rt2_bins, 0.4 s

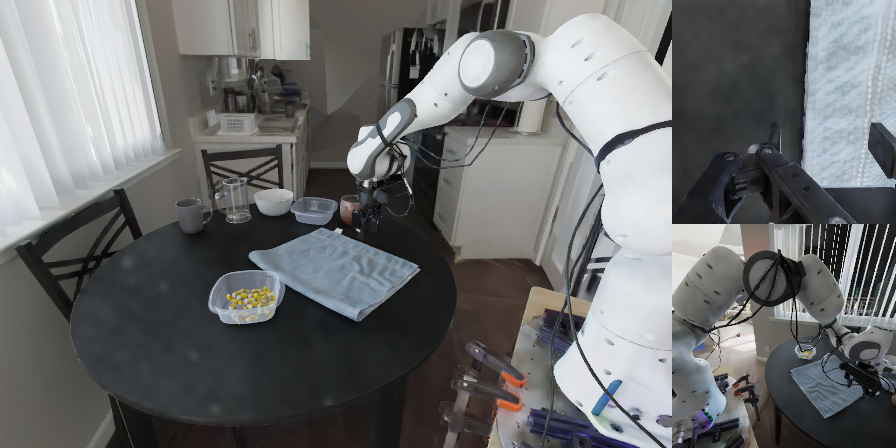R 622 -310 56, -1 0 -100, 11 99 0, 66. Camera 142 583 545, 51 -75 -41, -82 -57 1

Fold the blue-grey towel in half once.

0 128 128 112 128 128 128 159
